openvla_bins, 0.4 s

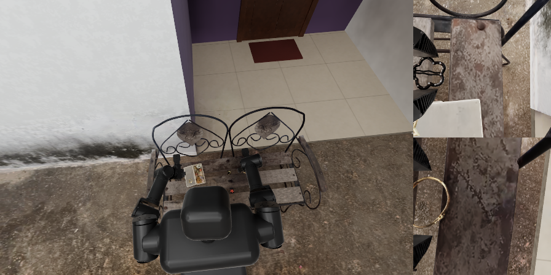R 296 250 1522, 0 34 94, 98 -20 8, 80. L -209 286 1457, -12 31 94, 99 -7 14, 43. Camera 1477, -2 -45 -89

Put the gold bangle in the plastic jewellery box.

128 128 128 128 128 128 63 175 112 142 123 138 106 0
